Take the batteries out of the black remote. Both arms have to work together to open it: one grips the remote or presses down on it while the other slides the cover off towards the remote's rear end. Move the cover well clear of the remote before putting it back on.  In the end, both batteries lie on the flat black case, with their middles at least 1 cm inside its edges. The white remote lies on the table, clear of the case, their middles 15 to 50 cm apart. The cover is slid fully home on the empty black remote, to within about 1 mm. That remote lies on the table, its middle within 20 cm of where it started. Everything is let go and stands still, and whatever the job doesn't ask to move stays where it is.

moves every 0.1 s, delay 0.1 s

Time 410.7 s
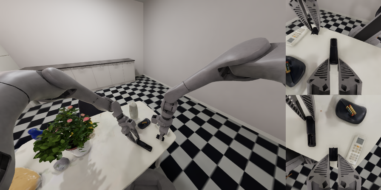C532 R536665342500600500549500587033e585523318 L487671340547584475452500412034e426528321 E500533

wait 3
R492501496e495502502
R473501485e487504505
R454502469e477508509
R450503456e473510509
R457503455e475510507
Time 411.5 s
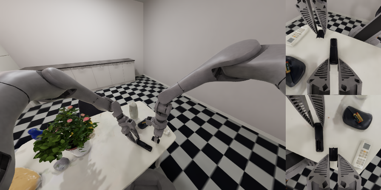C532 R520664333500600501549499587033e580524320 L487671340547584475452500412034e426528321 E500533

R472502467e483507504
R488502484e492504502
R496502495
R498502499
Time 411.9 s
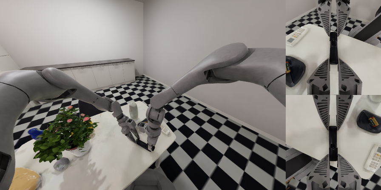C532 R514664325501600500548500588033e574526321 L487671340547584475452500412034e426528321 E500533

R498502499
R499502499
hold
hold
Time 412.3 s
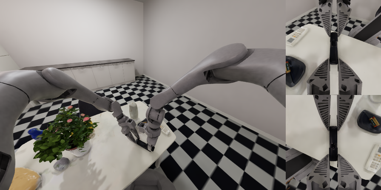C532 R513665324500600500549500587033e574526321 L487671340547584475452500412034e426528321 E500533

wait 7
R500503500
R500505501
R500506502
R500506502
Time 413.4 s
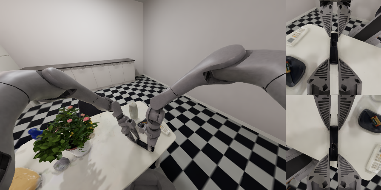C532 R513666324500600500549500587033e574527321 L487671340547584475452500412034e426528321 E500533

R500506502
R500504503
R500504503
R500504502
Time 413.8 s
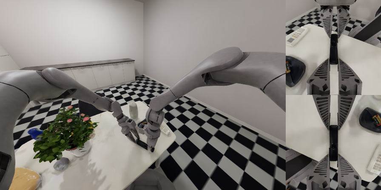C532 R513668324500600500549500587033e574529321 L487671340547584475452500412034e426528321 E500533

R499504502
R499504503
R500504503
R500503502
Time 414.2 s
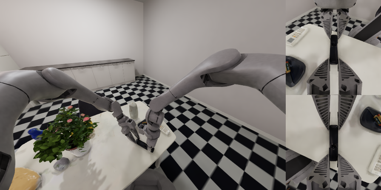C532 R513669324500600500549500587033e573530321 L487671340547584475452500412034e426528321 E500533

R499502502
R499502503
R499503503
R499503503
